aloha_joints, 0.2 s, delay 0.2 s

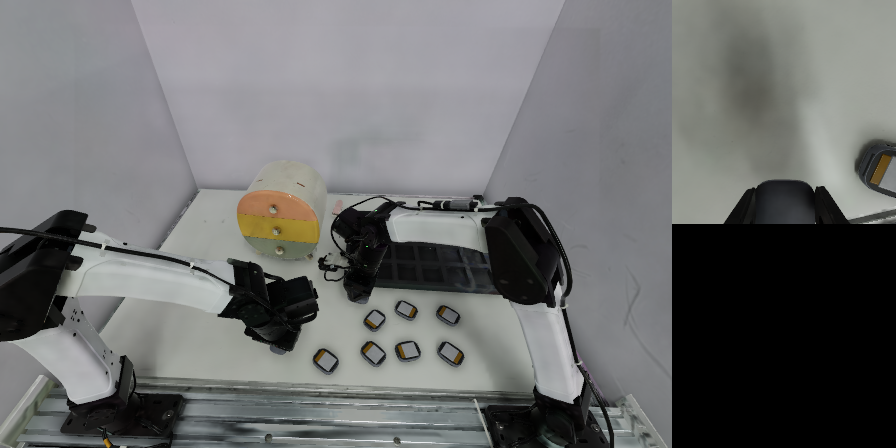R joints 49 124 97 -55 -5 -23, 278 -49 57, 1 16 -99, -96 29 3, 43. L joints -70 96 58 -43 -14 -53, 150 117 60, 29 -6 -96, -28 -96 -2, 40. Camera -174 2 672, 75 1 -66, 2 -100 2
[-1.213, 1.676, 1.018, -0.754, -0.239, -0.921, 0.42, 0.863, 2.169, 1.700, -0.965, -0.087, -0.397, 0.44]

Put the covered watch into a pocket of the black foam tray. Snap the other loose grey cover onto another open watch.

[-1.207, 1.843, 1.235, -0.757, -0.225, -0.799, 0.37, 0.761, 2.086, 1.644, -0.951, -0.039, -0.226, 0.38]
